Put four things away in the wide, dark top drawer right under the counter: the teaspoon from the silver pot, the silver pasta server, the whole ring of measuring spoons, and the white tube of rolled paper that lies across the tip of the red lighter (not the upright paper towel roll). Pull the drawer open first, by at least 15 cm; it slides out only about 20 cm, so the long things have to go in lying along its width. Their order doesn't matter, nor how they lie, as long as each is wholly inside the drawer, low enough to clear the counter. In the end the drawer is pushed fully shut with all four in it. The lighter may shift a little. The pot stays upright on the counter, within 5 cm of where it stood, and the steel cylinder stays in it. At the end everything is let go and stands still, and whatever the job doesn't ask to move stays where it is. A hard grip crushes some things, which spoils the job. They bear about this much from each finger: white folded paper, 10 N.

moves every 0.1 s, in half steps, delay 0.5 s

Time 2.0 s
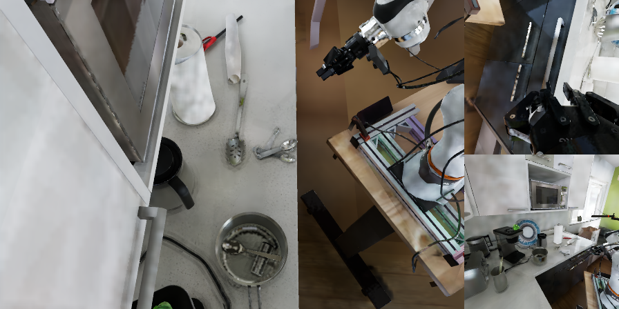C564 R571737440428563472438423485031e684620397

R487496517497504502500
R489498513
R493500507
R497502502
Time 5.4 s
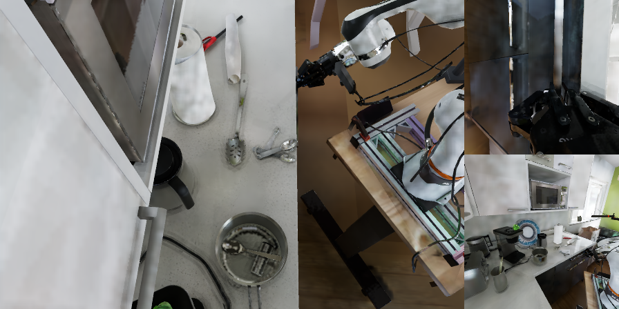C564 R553757444420556479442419504016e681645421

R632502491502498489490
R614502494502496489490
R595502495500496490490
R585502495500496490490
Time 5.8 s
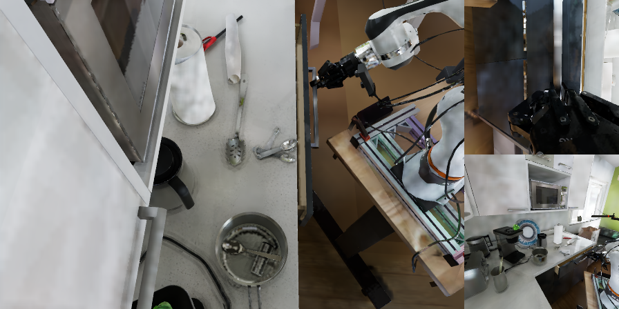C564 R572757443418553480445417505016e693642413

R572502497500496490490
R565502497500496490490
R560502498500496490490
R559502497500496490490
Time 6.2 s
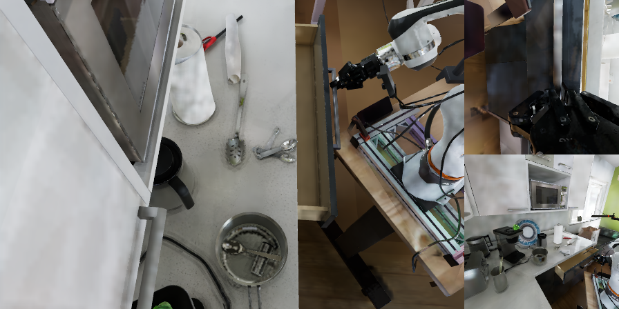C564 R587757442417553481445417505016e700637404

R559502497500496490490
R562502497500496490490
R562502497500496490490
R564502496500496490490
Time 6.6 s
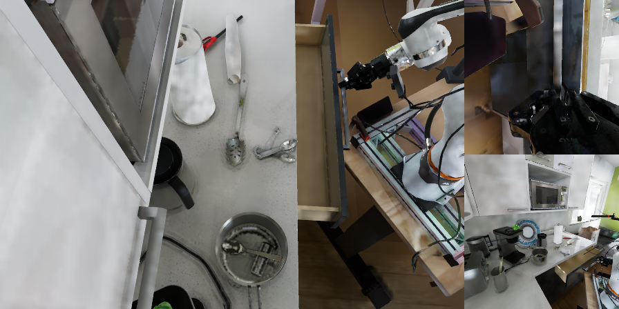C564 R595757442418553480445417505016e701634399

R555502497500496490490
R546502499500496490490
R543502498500496490490
R543502498500496490490
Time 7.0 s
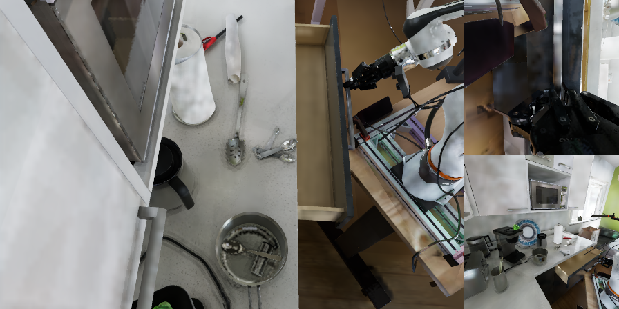C564 R599757441418553480445417505016e702633397

R543502498500496490490
R543502498500496490490
R543502498500496490490
R543502498500496490490
R543502498500496490522
R543502498500496490522
R543502498500496490522
R534500493499496491513
R536468491496496495500
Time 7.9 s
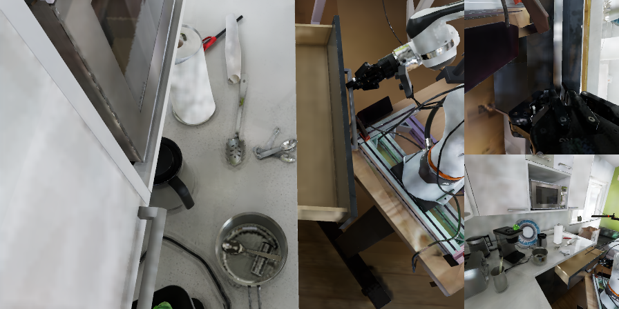C564 R601757441418553480445417505016e702632395

R539438499495496496500
R519416499500498490500
R498406494502500482500
R472416478504502478506
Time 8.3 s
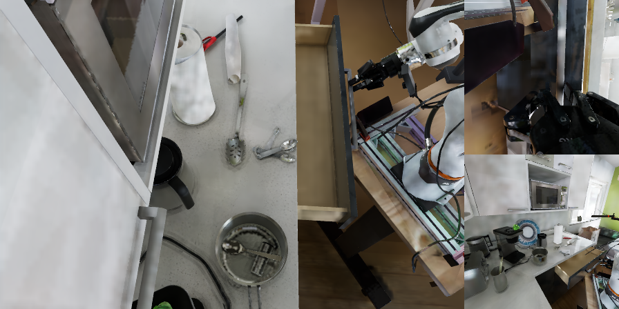C564 R604757443419555482444418504034e702631394

R453432462501502474506
R447448454501504474506
R449456458502504476500
R445458468505508476500
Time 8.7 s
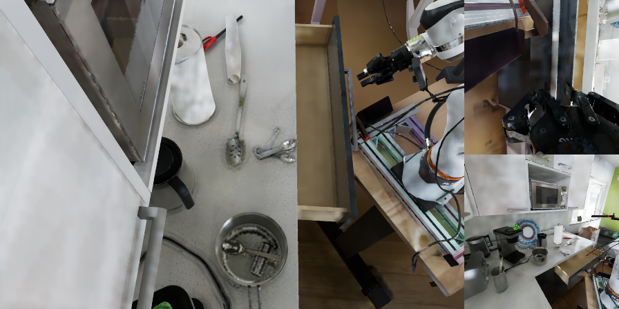C564 R610748444420556481442418502039e699624386

R438454476506510478500
R411448486510512476511
R387444491513512473511
R358452499515510469516
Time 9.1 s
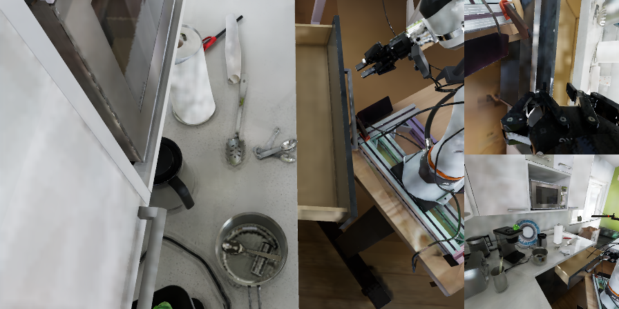C564 R604736441426565482435424498045e690613375

R343462505515510467508
R335472518516510464515
R327478531517510463508
R324486543519510462513
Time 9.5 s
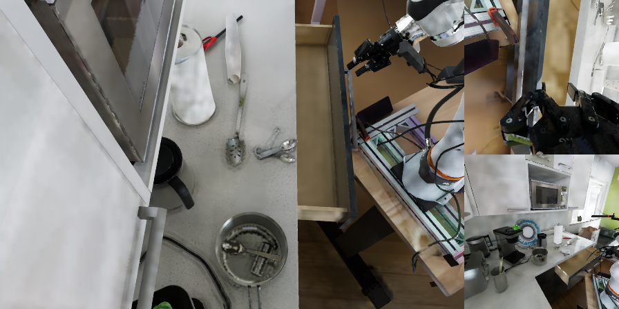C564 R596729438434573484427432496049e683607368

R321492553519508462507
R320498561519508462505
R319502567519508462500
R324506571517508463500
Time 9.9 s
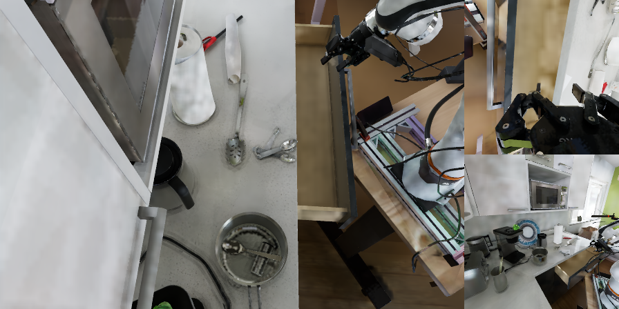C564 R572721436447584491416446493070e668603367

R328508573517508465500
R335508572517508468500
R341508571516506471500
R349506565514506472500
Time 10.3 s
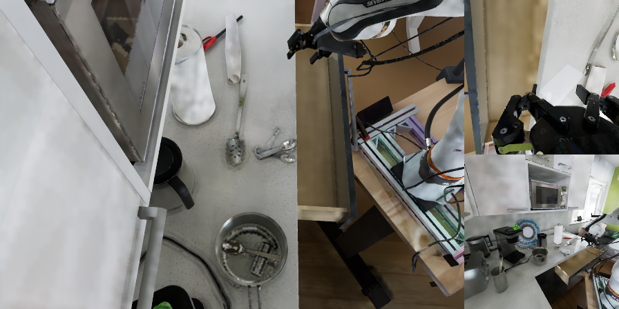C564 R550719440461592499408461491080e645601368

R356504560514506475500
R364500554514506478500
R373500553512504479500
R405496539509504486500
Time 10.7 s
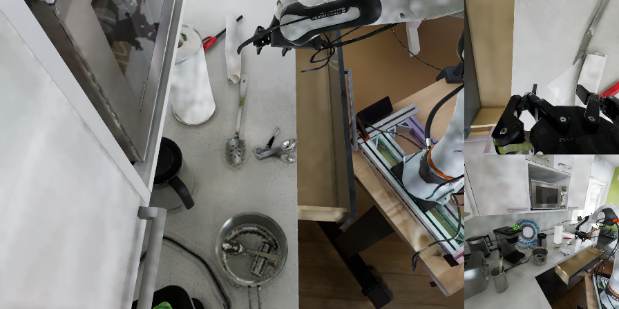C564 R528721449479597507403479491080e618608368

R434494528505504494500
R457490516
R472482506
R477478499
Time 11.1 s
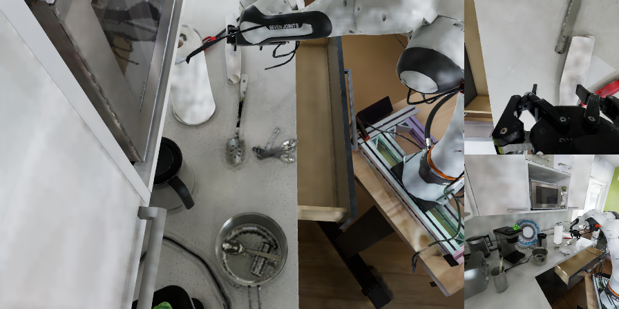C564 R508723457495599514400496491080e596623370

R478476494
R481482491
R489490491
R496496495
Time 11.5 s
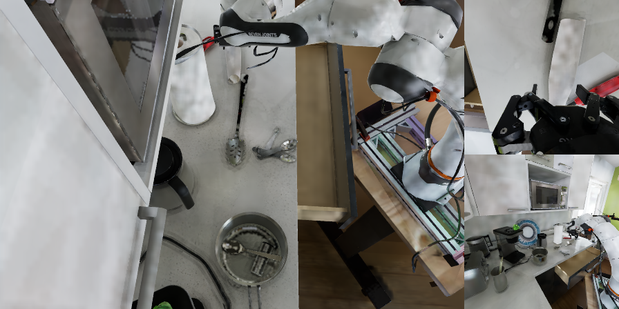C564 R501726461501599517400503492080e588633373

hold
R503500498
R503500498
R503500498
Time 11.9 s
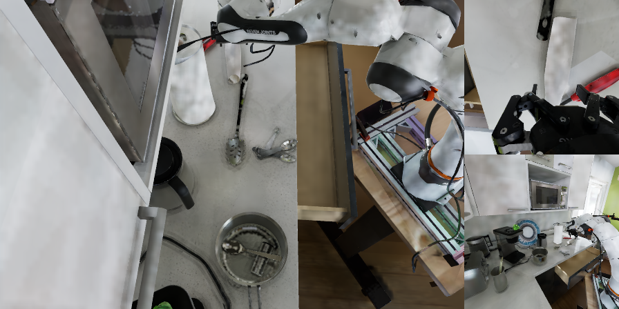C564 R498723462500599517400501493080e588634374

R503498498
R503498498
R503498498
R503498498
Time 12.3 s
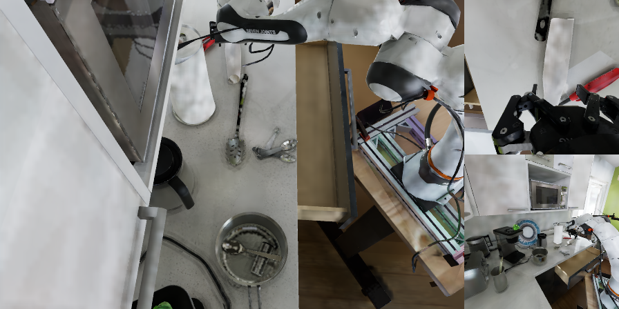C564 R498723461499599517400500493080e588634374

R503500498
R503500498
R503502498
R503502498
R502502496
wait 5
R497520502
R492538503503502500500
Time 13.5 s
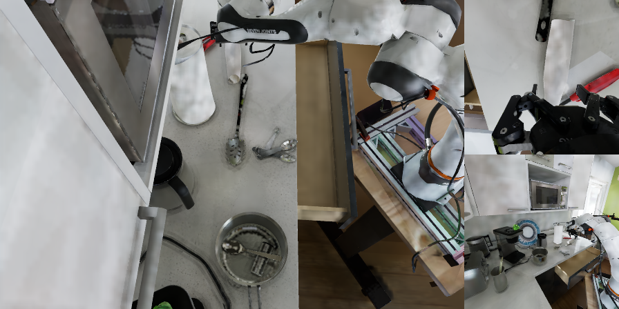C564 R498723461499599516400500493080e588633374

R491550504
R489556508
R490558510
R491556511
R489542513
R487526512
R487516512
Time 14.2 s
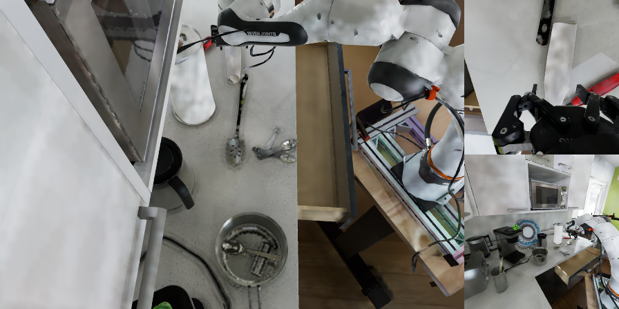C564 R499726460500599516400501493080e588634374

R487510512502504503500
R487510512
R487510512
R487510512502502503481
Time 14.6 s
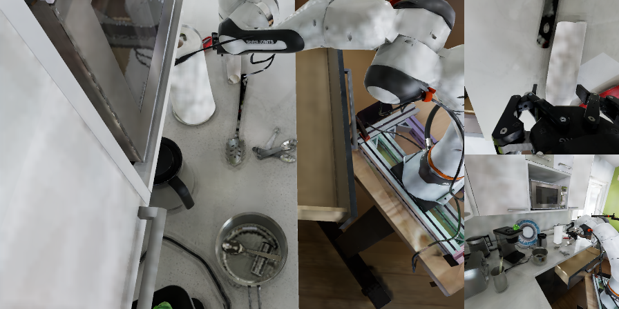C564 R499732459501599516400502493080e587635374

R487508509502502503481
R491504509501502502484
R493500507501500502494
R496496505
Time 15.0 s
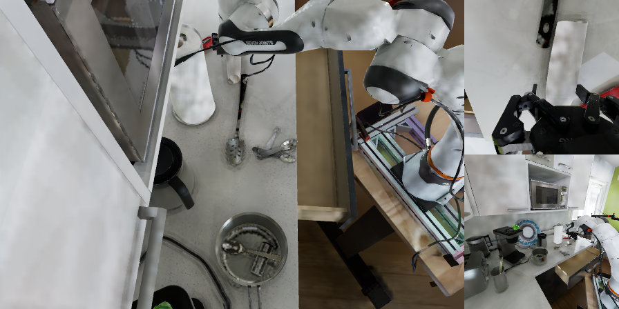C564 R499733460501599517400502494080e586636374

R497496502
hold
hold
hold
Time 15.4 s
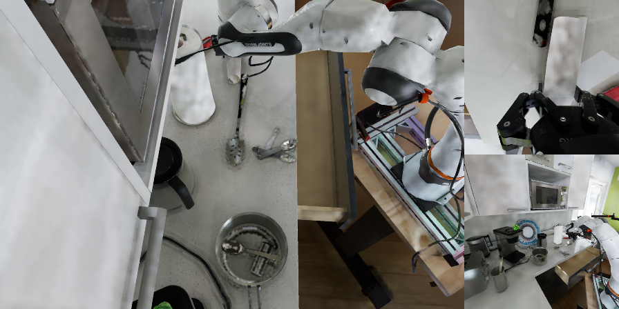C564 R498735460499599517400500495061e586637374

hold
hold
hold
hold
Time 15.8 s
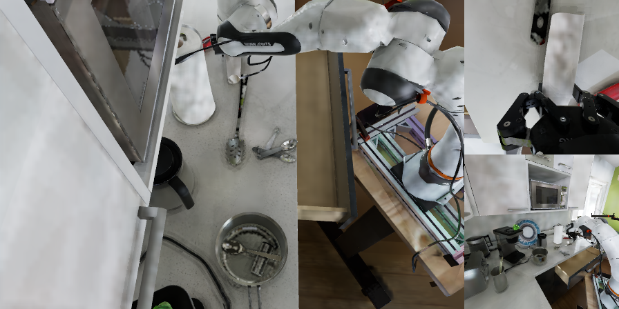C564 R497734461499598518400500495061e585637374

hold
R503500498499500498495
R503500498499500498495
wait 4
R502500499499500498514
R500500500500500500514
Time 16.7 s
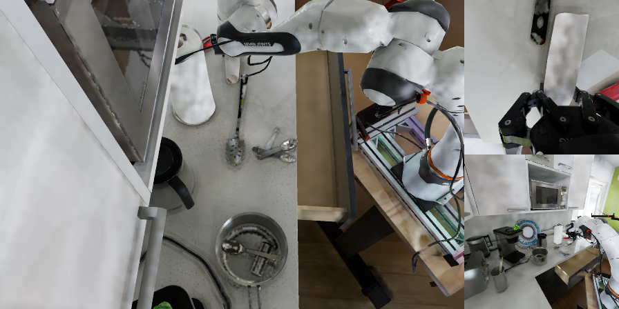C564 R497734461499598518400500495056e585637374

hold
R498498501500500500493
R498498501500500500491
R498498501500500500493
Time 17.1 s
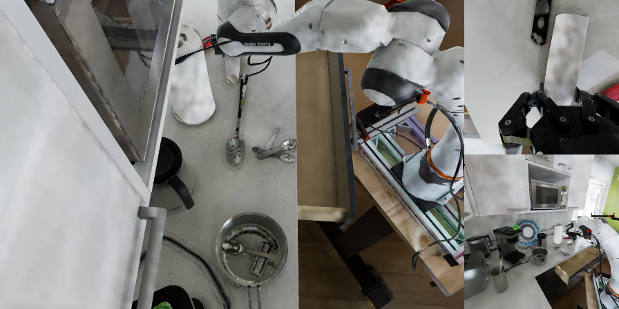C564 R497734461499598517400500495057e585637374

R500500500500500500495
R500500500500500500495
hold
hold
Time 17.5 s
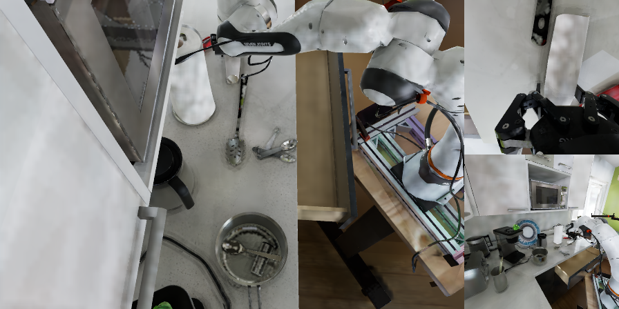C564 R498734461500598517400500495064e585637374

hold
hold
R500500500500500500514
R500502500500500500514
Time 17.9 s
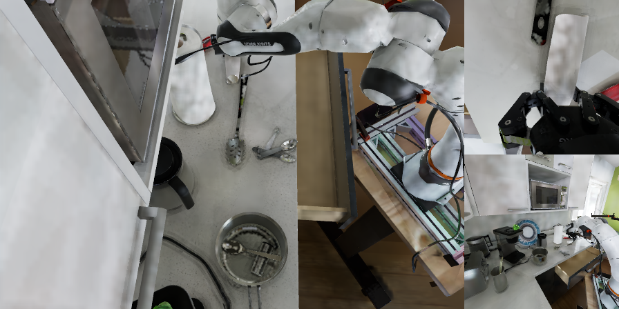C564 R497734461499598517400500495055e585637374

hold
R500500500500500500493
R500500500500500500490
R500500500500500500493
R500500500500500500495
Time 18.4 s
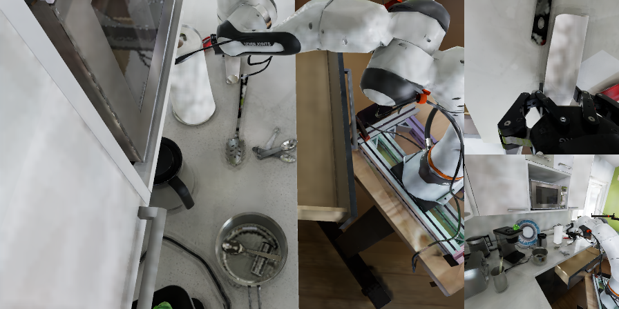C564 R497734461499598517400500495063e585637374

R500500500500500500495
hold
hold
hold
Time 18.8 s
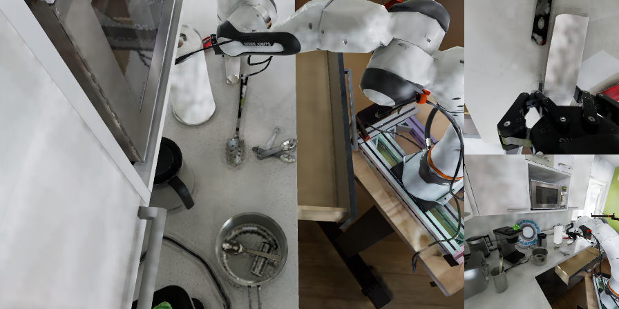C564 R498734461500598517400500495060e585637374

hold
R500500500500500500514
R500500500500500500514
hold
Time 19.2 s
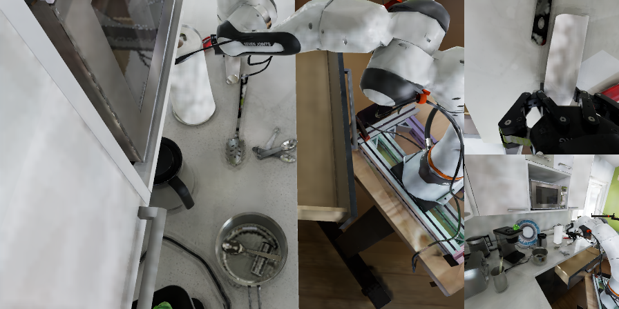C564 R498734461500598517400500495055e585637374

R500500500500500500493
R500500500500500500491
R500500500500500500493
R500500500500500500495
R500500500500500500495
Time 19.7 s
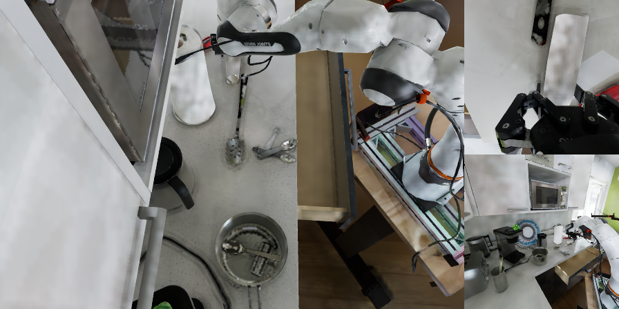C564 R498734461500598517400500495067e585637374

hold
hold
hold
hold
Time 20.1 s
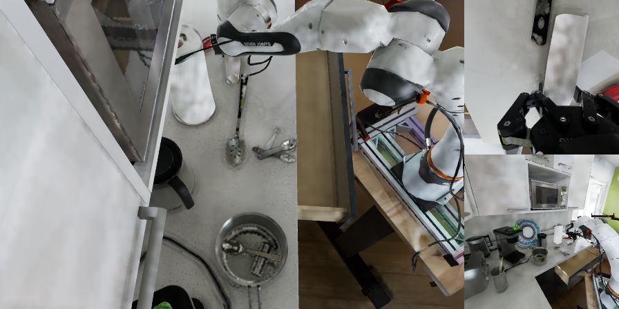C564 R498734461500598517400500495059e585637374

R500500500500500500514
R500500500500500500514
hold
R500500500500500500493
R500500500500500500491
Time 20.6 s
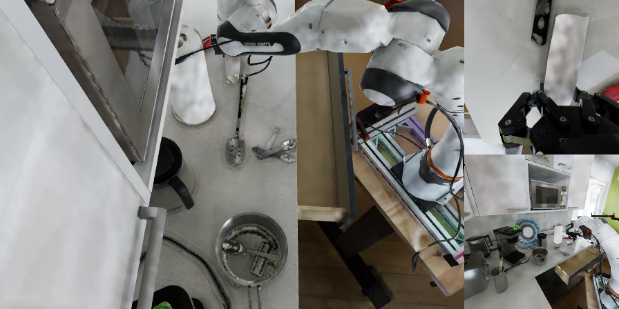C564 R498734461500598517400500495055e585637374

R500500500500500500493
R500500500500500500495
R500500500500500500495
R500500500500500500495
